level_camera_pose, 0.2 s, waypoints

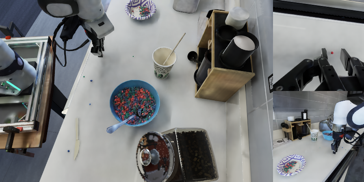R -161 626 499, -2 100 1, 10 -1 99, 30. Camera 651, -1 90 45, 100 1 0
R460657375498600501510499599030

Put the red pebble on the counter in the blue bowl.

R460659375500600500511500599030
